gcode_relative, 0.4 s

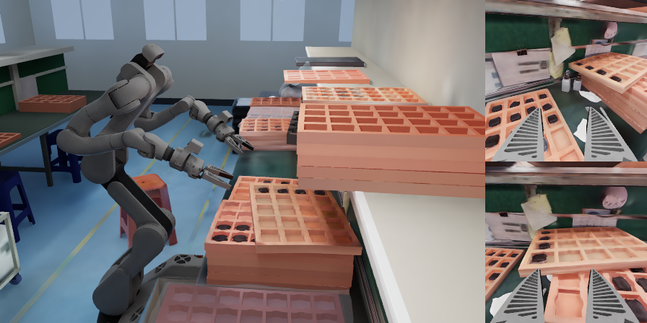R 377 -289 281, 91 2 -42, 2 -100 1, 88. L 407 116 276, 77 -45 -46, -49 -87 4, 84. Camera 584 -1831 931, -9 93 -34, 100 10 0

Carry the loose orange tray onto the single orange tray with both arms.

T1 G91 G1 X15.5 Y-5.9 Z-2.4 A-0.1 B0.7 C0.7 S68.6
T2 G91 G1 X12.9 Y-48.8 Z-2.2 A0.1 B2.1 C-9.3 S63.7
